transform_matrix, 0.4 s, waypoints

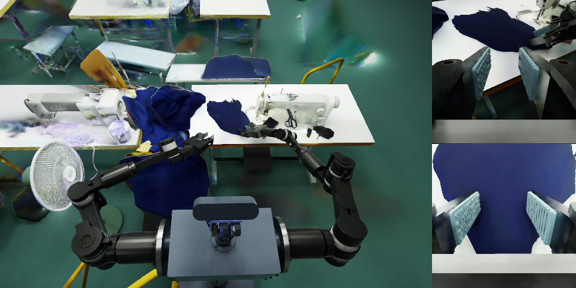R 770 -191 23, 60 42 -68, 57 -82 -1, 51. L 614 32 172, 73 -44 -53, -47 -88 8, 30. Camera -136 38 1234, 55 -3 -84, -3 -100 2
right matrix: 0.561 0.567 0.603 0.770 0.378 -0.824 0.423 -0.191 0.736 -0.009 -0.677 0.023; gripper: 0.051
left matrix: 0.495 -0.475 0.728 0.614 -0.191 -0.877 -0.442 0.032 0.847 0.080 -0.525 0.172; gripper: 0.030

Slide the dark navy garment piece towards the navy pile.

right matrix: 0.614 0.385 0.689 0.754 0.261 -0.923 0.283 -0.166 0.745 0.006 -0.667 0.022; gripper: 0.052
left matrix: 0.495 -0.473 0.729 0.614 -0.191 -0.878 -0.440 0.031 0.847 0.079 -0.525 0.172; gripper: 0.032
